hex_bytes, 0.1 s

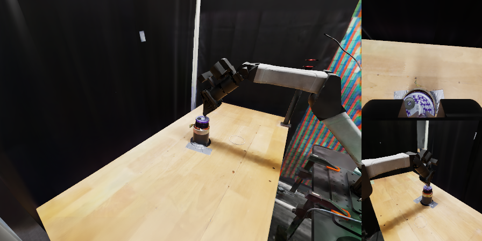R 121 306 621, -60 72 35, 51 0 86, 10. Camera 467, 0 49 87, 100 -1 0

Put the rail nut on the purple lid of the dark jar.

800800800800800800FFF
